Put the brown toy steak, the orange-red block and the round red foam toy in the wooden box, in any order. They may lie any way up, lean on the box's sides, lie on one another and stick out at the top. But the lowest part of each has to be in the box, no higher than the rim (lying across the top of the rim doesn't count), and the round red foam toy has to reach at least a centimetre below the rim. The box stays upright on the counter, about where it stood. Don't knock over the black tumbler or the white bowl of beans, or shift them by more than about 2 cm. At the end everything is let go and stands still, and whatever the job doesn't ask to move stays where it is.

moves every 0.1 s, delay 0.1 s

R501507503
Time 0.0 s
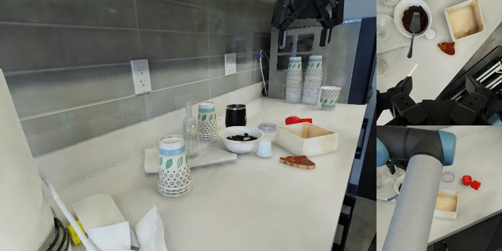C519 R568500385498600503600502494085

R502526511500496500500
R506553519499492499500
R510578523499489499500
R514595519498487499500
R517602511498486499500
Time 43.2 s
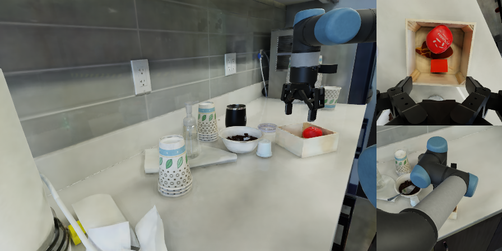C519 R587554417500600500532500405085

done
